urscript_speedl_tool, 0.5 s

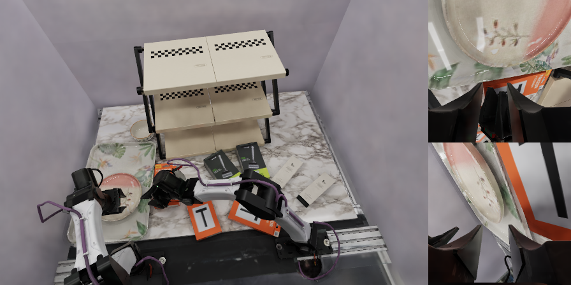R -279 899 337, -73 63 26, 54 77 -34, 33. L -363 857 308, -11 95 29, -13 -30 94, 32. Camera 962, -2 83 55, 100 2 0

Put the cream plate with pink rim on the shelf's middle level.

speedl(in_tool([-0.002, 0.004, 0.006, -0.01, 0.00, 0.00]), a=5) # right
rq_move(155) # right
speedl(in_tool([0.022, -0.026, 0.022, 0.17, -0.01, -0.27]), a=5) # left
rq_move(159) # left
